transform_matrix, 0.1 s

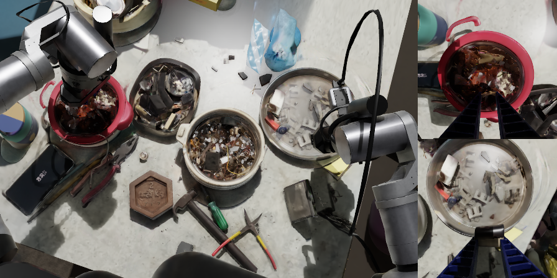R 497 -162 94, 28 15 -95, 46 -89 0, 33. L 403 388 106, -6 20 -98, 94 -33 -12, 25. Camera 141 4 1126, 25 9 -96, 34 -94 0
right matrix: 0.844 0.458 0.280 0.497 0.434 -0.889 0.145 -0.162 0.315 -0.001 -0.949 0.094; gripper: 0.033
left matrix: 0.349 0.935 -0.056 0.403 0.921 -0.332 0.203 0.388 0.171 -0.122 -0.978 0.106; gripper: 0.025

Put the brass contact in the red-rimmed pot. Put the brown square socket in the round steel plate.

right matrix: 0.848 0.451 0.280 0.509 0.429 -0.893 0.139 -0.161 0.312 0.003 -0.950 0.067; gripper: 0.023
left matrix: 0.341 0.938 -0.054 0.406 0.925 -0.325 0.198 0.403 0.168 -0.117 -0.979 0.091; gripper: 0.015
